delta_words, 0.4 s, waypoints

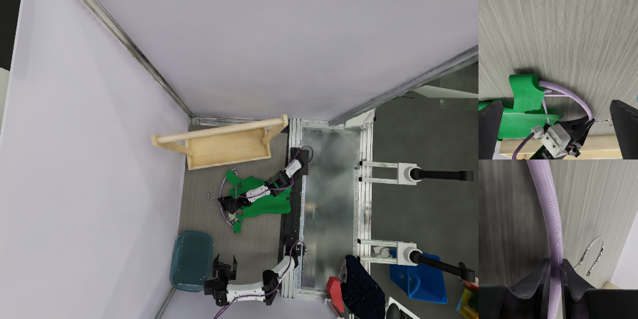R -133 1239 -205, -73 64 -23, -64 -76 -6, 10. L -83 1134 -543, 2 99 16, -100 1 7, 88. Camera 1258, 0 100 6, 100 0 0

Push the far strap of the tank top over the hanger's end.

R up 1 near 1 cw 1 close 10 L right 0 tipaway 0 open 1
